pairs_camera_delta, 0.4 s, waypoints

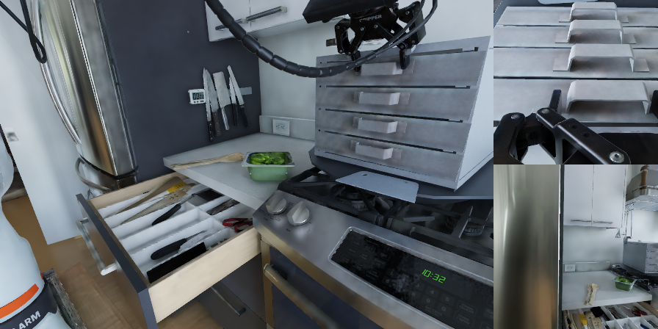R 266 -190 505, 44 71 55, -60 -23 77, 88. Camera 339, -7 -94 -33

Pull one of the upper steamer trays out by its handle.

position x=-7 y=+0 z=-1 rotation rx=+0.0 ry=+0.2 rz=+0.0 grip=+1
